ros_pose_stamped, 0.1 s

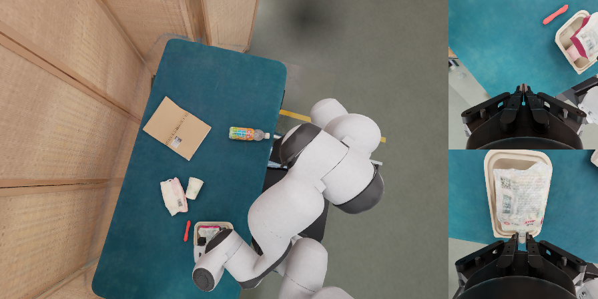R 241 267 104, -19 -13 -97, 35 -93 6, 14. L 294 530 178, -7 -6 -100, -43 -90 8, 1. Camera 338 14 1021, 4 -13 -99, -95 -31 0
right_pose: {position: {x: 0.2412, y: 0.2670, z: 0.1040}, orientation: {x: 0.978, y: 0.175, z: -0.105, w: 0.047}}
right_gripper: {position: 0.0142}
left_pose: {position: {x: 0.2939, y: 0.5302, z: 0.1778}, orientation: {x: 0.974, y: -0.223, z: -0.027, w: 0.035}}
left_gripper: {position: 0.0012}

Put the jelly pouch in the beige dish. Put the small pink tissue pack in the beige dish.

right_pose: {position: {x: 0.2406, y: 0.2730, z: 0.0988}, orientation: {x: 0.978, y: 0.178, z: -0.095, w: 0.049}}
right_gripper: {position: 0.0000}
left_pose: {position: {x: 0.2938, y: 0.5301, z: 0.1777}, orientation: {x: 0.974, y: -0.223, z: -0.027, w: 0.035}}
left_gripper: {position: 0.0004}
